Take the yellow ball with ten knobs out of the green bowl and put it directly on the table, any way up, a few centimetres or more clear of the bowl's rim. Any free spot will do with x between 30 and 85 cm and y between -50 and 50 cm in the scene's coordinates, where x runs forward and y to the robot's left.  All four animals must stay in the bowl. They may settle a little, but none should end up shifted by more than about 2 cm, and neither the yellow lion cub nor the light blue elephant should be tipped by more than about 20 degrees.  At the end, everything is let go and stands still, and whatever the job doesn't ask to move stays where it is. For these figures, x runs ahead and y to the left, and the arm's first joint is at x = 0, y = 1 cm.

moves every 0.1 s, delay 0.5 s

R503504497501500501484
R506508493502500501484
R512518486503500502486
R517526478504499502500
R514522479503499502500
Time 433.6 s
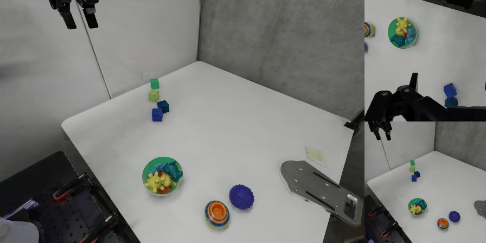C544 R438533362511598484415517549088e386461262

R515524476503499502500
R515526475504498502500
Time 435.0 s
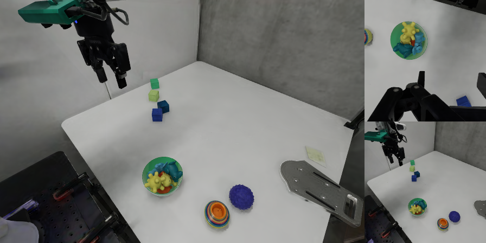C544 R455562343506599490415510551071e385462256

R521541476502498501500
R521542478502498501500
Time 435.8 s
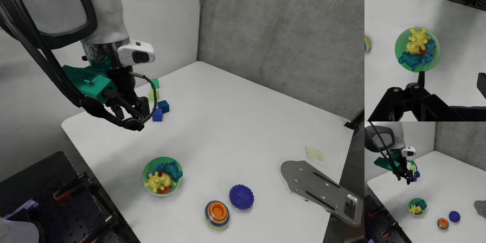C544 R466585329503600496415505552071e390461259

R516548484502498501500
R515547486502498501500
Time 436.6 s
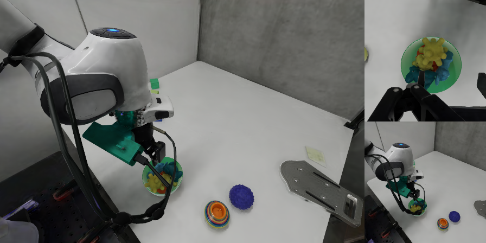C544 R474611319501600499414501551071e408462272

R508513499
R508510500
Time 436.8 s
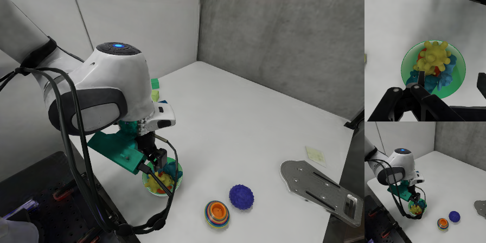C544 R474615318500600499414501551071e412463275

R508509501
R508509501
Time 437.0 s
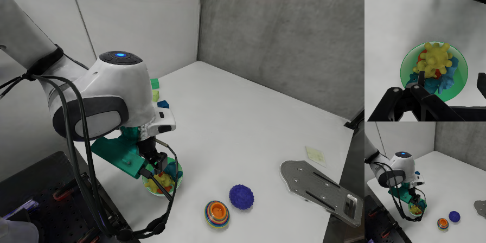C544 R474619317500600500414501551071e415464278

R508511501
R507511501
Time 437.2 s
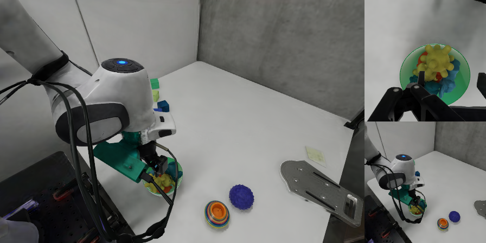C544 R474621317500600500414501551071e417465280

R507510501
R507507502
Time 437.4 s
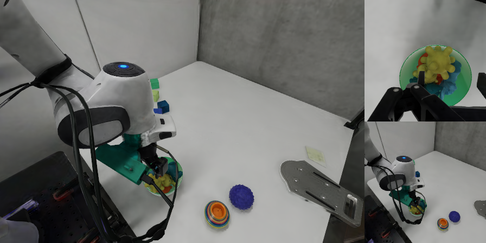C544 R474623317500600499414501551071e418465281

R507504502
R507502503
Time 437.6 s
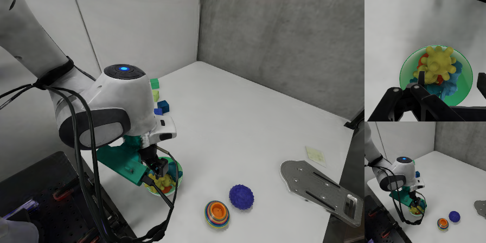C544 R474624316500600499414501551071e419466282

R506501503
R506500502
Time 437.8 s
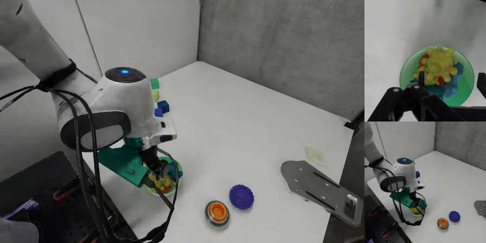C544 R475625316500600499414501551071e420466283

R505500501
R504501501
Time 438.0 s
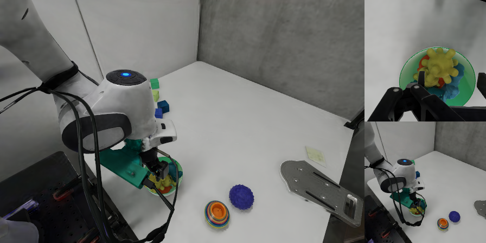C544 R475626316500600499414501551071e421467283

hold
hold
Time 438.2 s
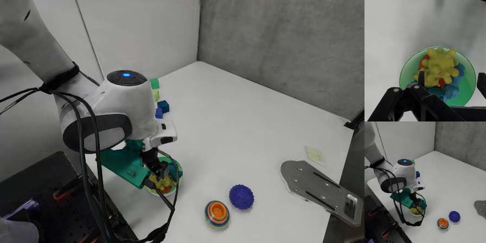C544 R475627316500600499414501551071e422467284

hold
hold
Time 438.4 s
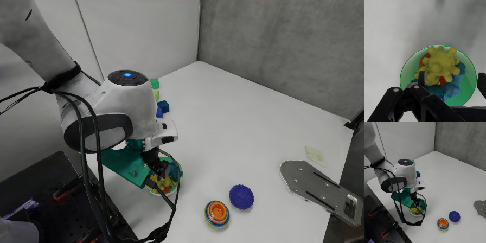C544 R476626317500600500414500551071e422467284

hold
hold
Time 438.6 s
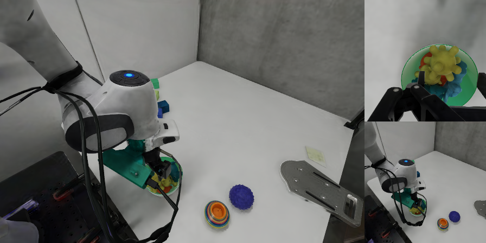C544 R476627317500600500414500550071e422467284

R500504501
R500509502
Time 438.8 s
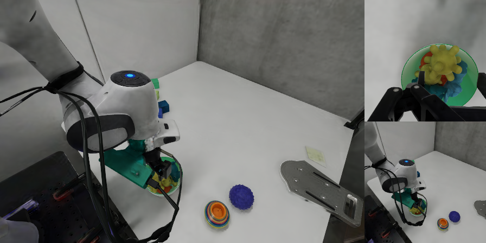C544 R477627317500600500414500550071e423468284

R500520503500502500500
R500528503
R501525502
R501526501
R502524501500501500500
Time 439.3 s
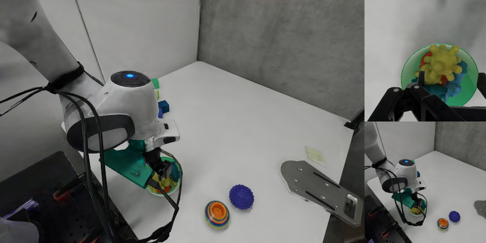C544 R477627317501600500414500550071e423468285

R502522500
R502516500500501500500
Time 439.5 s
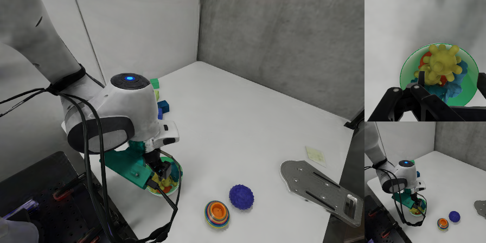C544 R476629317501600501414500551071e424469286

R502514500
R502511501
